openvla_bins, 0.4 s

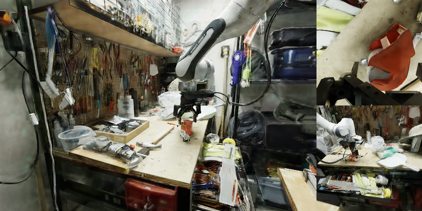R 153 94 800, 4 98 17, -93 10 -35, 88. Camera 291, -2 -98 -19

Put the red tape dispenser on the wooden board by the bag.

128 129 128 128 128 129 254
